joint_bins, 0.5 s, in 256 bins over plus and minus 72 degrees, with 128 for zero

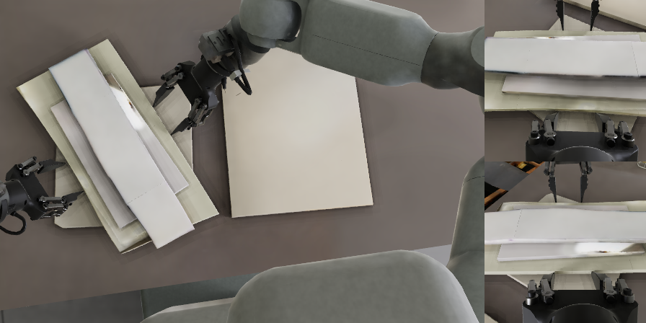R joints 11 64 -71 77 40 -6 -53, 404 117 32, -29 63 -72, 91 42 0, 60. L joints 11 1 57 -112 -40 13 31, 319 295 34, 24 -50 -83, -89 -45 1, 60. Camera 117 22 1250, 15 -2 -99, -14 -99 0

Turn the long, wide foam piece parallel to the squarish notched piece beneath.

132 126 130 132 130 124 126 171 125 132 125 124 127 131 132 174
